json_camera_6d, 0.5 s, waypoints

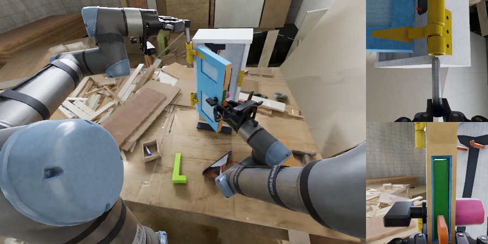R 148 -86 647, -47 -62 63, 88 -41 25, 25. L 10 -360 549, 89 -25 39, -46 -62 64, 15. Camera 734, -10 -67 -74
{"right": {"position": [0.148, -0.086, 0.647], "rotation": [-0.101, -0.665, -0.740, 0.879, -0.409, 0.247], "gripper": 0.025}, "left": {"position": [0.010, -0.360, 0.549], "rotation": [-0.082, 0.743, 0.664, -0.456, -0.620, 0.638], "gripper": 0.015}}

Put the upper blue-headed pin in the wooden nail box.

{"right": {"position": [0.147, -0.087, 0.645], "rotation": [-0.101, -0.663, -0.742, 0.878, -0.410, 0.248], "gripper": 0.000}, "left": {"position": [-0.049, -0.331, 0.536], "rotation": [-0.093, 0.790, 0.605, -0.500, -0.563, 0.658], "gripper": 0.000}}
